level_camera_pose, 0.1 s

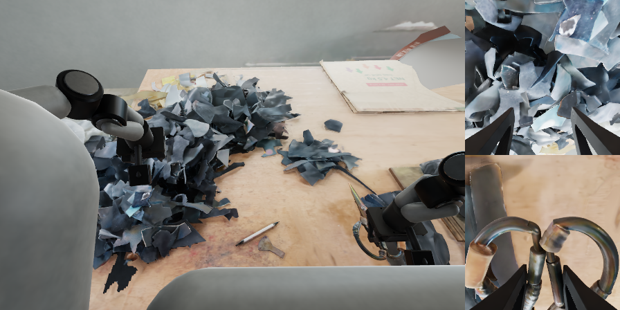R 357 546 247, 1 100 1, -100 1 -2, 31. L -215 436 410, -7 96 26, -98 -3 -18, 52. Base. Camera 628, 0 72 70, 100 0 0
R589636312501600501400501498031 L446609353493596526402497482052 B500500500

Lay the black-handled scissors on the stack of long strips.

R591636312498600500400498495000 L446609353493596526402497482053
